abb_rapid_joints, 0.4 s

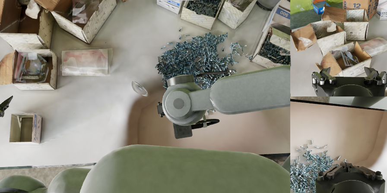R joints 45 55 -93 134 -16 1 -67, 277 -73 115, 15 0 -99, -25 97 -3, 2. L joints 98 -67 -90 -115 -5 29 72, 288 464 145, 75 -28 -61, -37 -93 -3, 89. Camera 107 -3 1021, 22 2 -98, 7 -100 0
T_ROB_R: MoveAbsJ [44.7,55.4,-93.4,133.5,-15.8,1.2,-66.5], vmax, fine, tool0;
T_ROB_R: g_MoveTo 2.0;
T_ROB_L: MoveAbsJ [97.5,-67.5,-89.7,-114.9,-4.7,28.6,71.7], vmax, fine, tool0;
T_ROB_L: g_MoveTo 89.4;

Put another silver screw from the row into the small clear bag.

T_ROB_R: MoveAbsJ [45.3,66.5,-92.0,128.0,-20.1,12.1,-64.9], vmax, fine, tool0;
T_ROB_R: g_MoveTo 0.0;
